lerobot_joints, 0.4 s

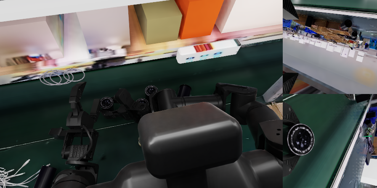R joints -52 -29 84 -108 -69 23 -32, 443 153 64, 54 65 -54, 76 -65 -1, 62. L joints 32 44 -10 -154 127 -30 8, 425 185 258, 95 -32 -2, 11 25 96, 108. Camera -16 87 863, 52 -11 -85, -21 -98 0
{"right_j1.pos": -52.5, "right_j2.pos": -28.7, "right_j3.pos": 83.7, "right_j4.pos": -108.5, "right_j5.pos": -68.5, "right_j6.pos": 23.0, "right_j7.pos": -32.1, "right_grip.pos": 58, "left_j1.pos": 31.7, "left_j2.pos": 43.8, "left_j3.pos": -10.0, "left_j4.pos": -153.6, "left_j5.pos": 126.6, "left_j6.pos": -30.2, "left_j7.pos": 7.7, "left_grip.pos": 100}

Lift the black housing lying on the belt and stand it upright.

{"right_j1.pos": -53.5, "right_j2.pos": -33.3, "right_j3.pos": 82.1, "right_j4.pos": -117.0, "right_j5.pos": -72.4, "right_j6.pos": 25.3, "right_j7.pos": -36.1, "right_grip.pos": 100, "left_j1.pos": 31.7, "left_j2.pos": 43.8, "left_j3.pos": -10.0, "left_j4.pos": -153.6, "left_j5.pos": 126.6, "left_j6.pos": -30.2, "left_j7.pos": 7.7, "left_grip.pos": 100}
